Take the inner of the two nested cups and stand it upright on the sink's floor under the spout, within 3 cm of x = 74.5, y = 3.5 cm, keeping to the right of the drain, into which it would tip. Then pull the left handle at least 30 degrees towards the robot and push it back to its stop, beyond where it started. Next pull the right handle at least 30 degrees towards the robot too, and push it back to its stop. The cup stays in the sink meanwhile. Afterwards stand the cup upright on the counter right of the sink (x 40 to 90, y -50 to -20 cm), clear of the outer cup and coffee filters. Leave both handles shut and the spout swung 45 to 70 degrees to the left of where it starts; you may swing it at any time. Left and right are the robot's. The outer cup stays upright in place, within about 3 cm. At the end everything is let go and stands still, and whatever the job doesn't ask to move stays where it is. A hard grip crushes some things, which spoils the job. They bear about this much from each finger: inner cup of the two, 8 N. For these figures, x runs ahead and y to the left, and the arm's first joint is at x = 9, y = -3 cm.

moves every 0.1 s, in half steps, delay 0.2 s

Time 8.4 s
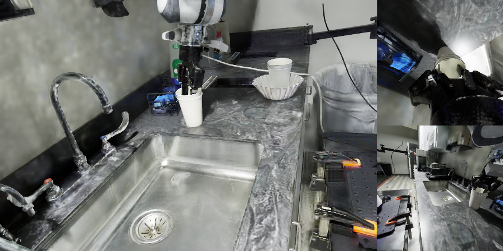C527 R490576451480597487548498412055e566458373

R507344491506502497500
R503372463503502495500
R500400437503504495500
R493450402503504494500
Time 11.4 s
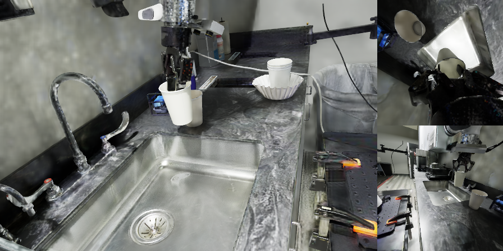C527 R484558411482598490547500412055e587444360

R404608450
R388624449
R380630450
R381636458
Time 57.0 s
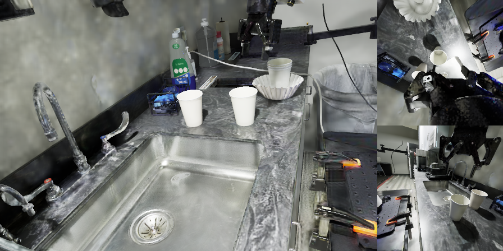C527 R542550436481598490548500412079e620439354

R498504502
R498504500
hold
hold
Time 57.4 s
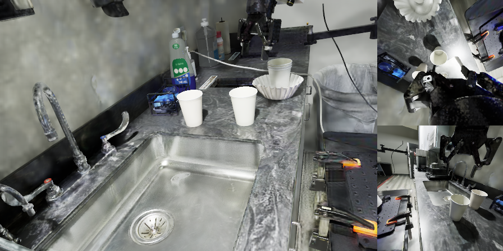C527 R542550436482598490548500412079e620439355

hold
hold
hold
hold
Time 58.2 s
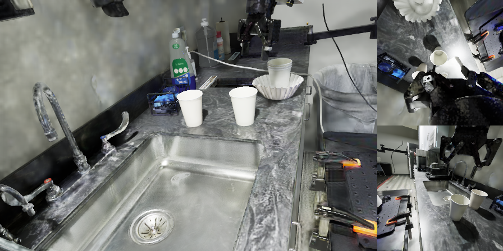C527 R542550437482598489548499412079e619439355

hold
hold
hold
hold
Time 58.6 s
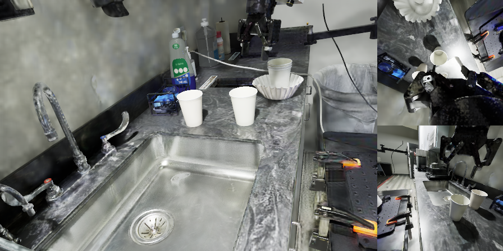C527 R542550437482598489548499412079e619439355

hold
hold
hold
hold
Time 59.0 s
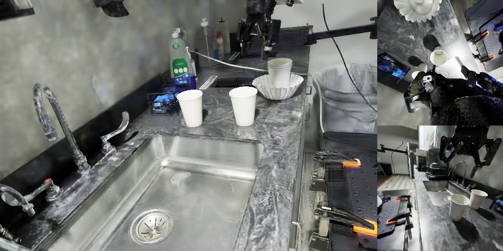C527 R542550437482598489548499412079e619439355

done
